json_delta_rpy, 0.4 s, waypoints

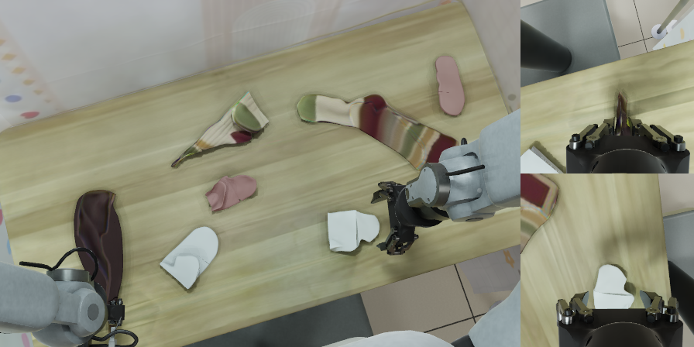R 236 -259 80, 4 22 -97, -98 20 0, 77. L 217 239 20, -5 0 -100, 25 97 -1, 22. Camera 143 -17 1210, 21 -6 -98, -28 -96 0

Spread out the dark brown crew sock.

{"right": {"position": {"x": 1.6, "y": 0.7, "z": 0.9}, "rotation": {"roll": 0.1, "pitch": -0.1, "yaw": 0.0}, "grip": 0.87}, "left": {"position": {"x": 1.5, "y": 0.3, "z": -0.3}, "rotation": {"roll": 0.0, "pitch": 0.0, "yaw": -0.1}, "grip": 0.00}}
